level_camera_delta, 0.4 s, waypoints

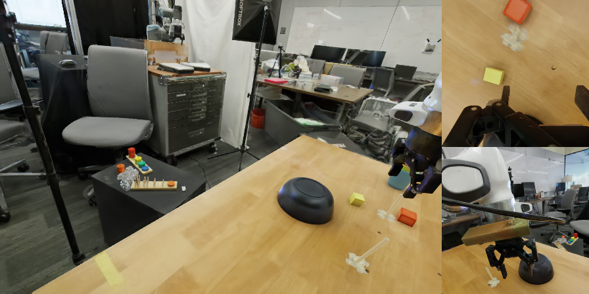R 488 292 448, 11 98 15, -15 17 -97, 72. Camera 440, 4 45 89, 100 -9 0

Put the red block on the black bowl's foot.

R613515515502542542501
